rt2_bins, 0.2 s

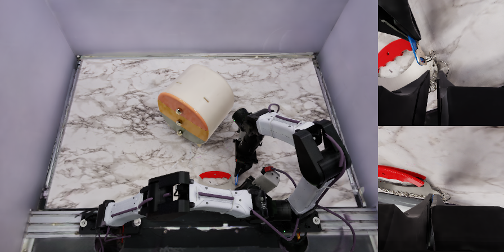R 169 -140 32, -25 23 -94, -16 -97 -20, 3. L 101 -141 36, 70 -9 -70, -48 -80 -37, 13. Camera -164 38 965, 49 0 -87, -1 -100 0

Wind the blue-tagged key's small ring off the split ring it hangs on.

0 131 127 127 128 128 128 255 128 127 129 127 128 128 216
